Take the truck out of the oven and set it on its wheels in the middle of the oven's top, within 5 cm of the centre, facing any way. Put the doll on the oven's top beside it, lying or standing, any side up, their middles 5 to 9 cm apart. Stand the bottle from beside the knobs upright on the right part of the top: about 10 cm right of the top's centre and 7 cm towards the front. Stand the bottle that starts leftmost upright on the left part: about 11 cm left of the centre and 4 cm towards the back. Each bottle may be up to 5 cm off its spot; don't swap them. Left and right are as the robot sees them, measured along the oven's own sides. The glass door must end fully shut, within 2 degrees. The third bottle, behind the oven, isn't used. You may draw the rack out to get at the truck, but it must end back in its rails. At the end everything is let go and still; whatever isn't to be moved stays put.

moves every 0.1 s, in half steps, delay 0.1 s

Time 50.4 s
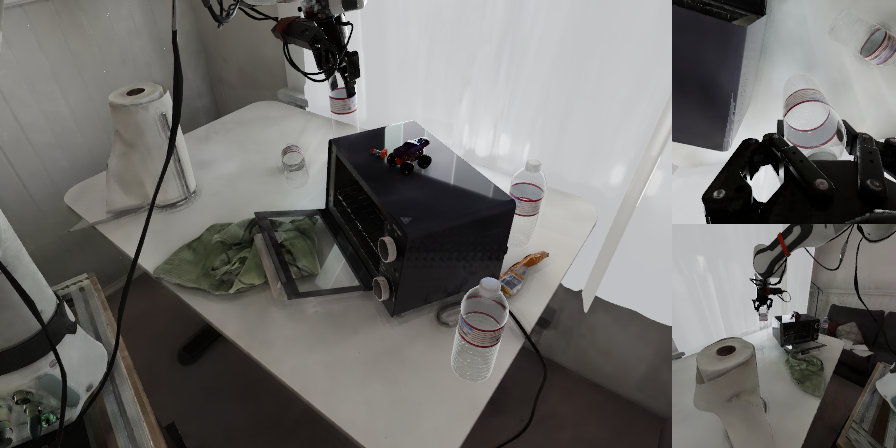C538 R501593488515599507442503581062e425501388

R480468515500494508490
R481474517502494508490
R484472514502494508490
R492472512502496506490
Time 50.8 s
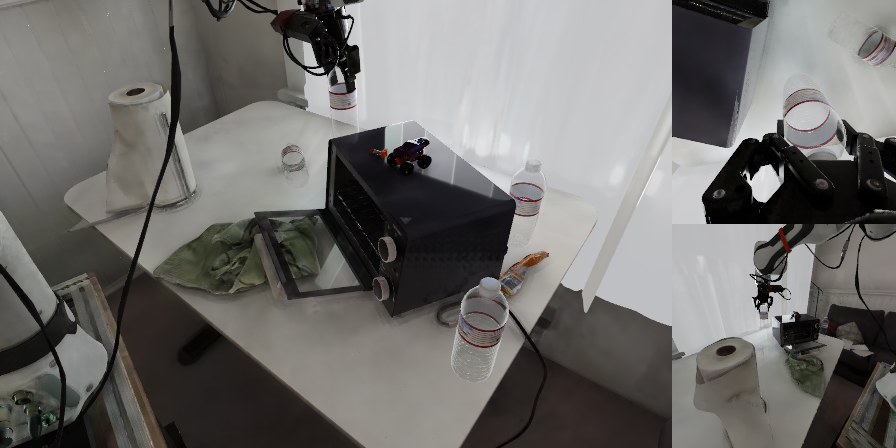C538 R499592489512599507440502580062e424500387

R498476508
R502484504
R504494500
hold
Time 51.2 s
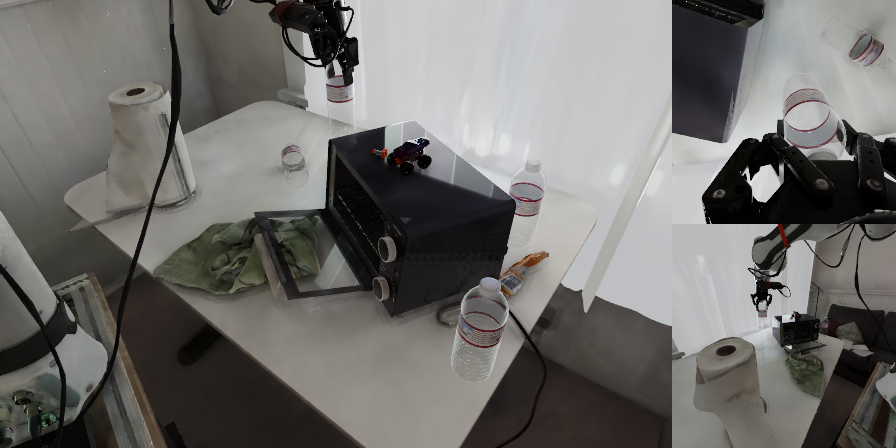C538 R498589490511599508439500579062e424500387

R502504498
R500506500
R498506500
R498506500
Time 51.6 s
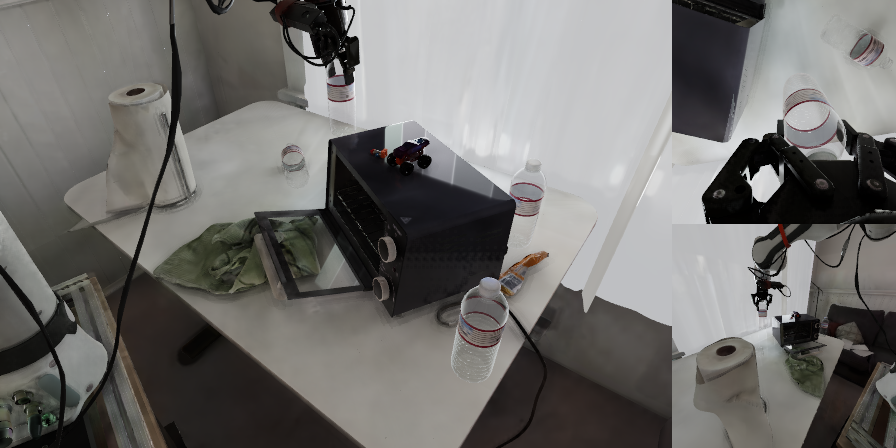C538 R499589490511599508439500579062e425500387

R500504500
hold
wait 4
R522464485
R543426469
